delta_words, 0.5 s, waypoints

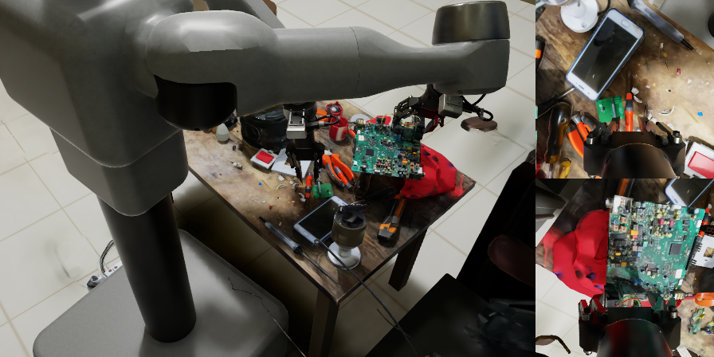R 349 817 926, -14 93 33, -98 -18 9, 74. L 106 926 853, 14 99 -7, -98 14 12, 31. Camera 947, 0 73 68, 100 0 0

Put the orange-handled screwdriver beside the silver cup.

R near 1 tipaway 0 close 41 L right 1 down 4 tipnear 1 close 24
